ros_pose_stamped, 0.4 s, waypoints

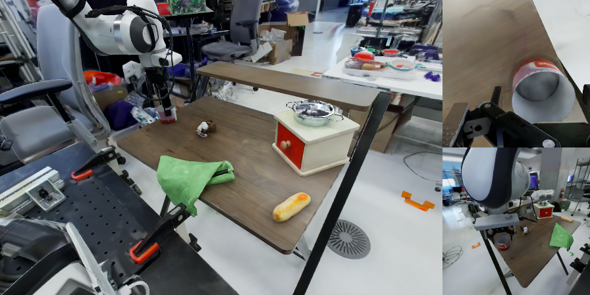R 609 351 39, 0 -1 -100, 35 94 0, 88. Camera 256 -353 408, 53 61 -59, 73 -68 -6
pose: {position: {x: 0.6086, y: 0.3512, z: 0.0393}, orientation: {x: 0.177, y: 0.984, z: -0.003, w: 0.001}}
gripper: {position: 0.0880}

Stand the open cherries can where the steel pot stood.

pose: {position: {x: 0.6069, y: 0.3498, z: 0.0403}, orientation: {x: 0.177, y: 0.984, z: -0.002, w: -0.002}}
gripper: {position: 0.0481}
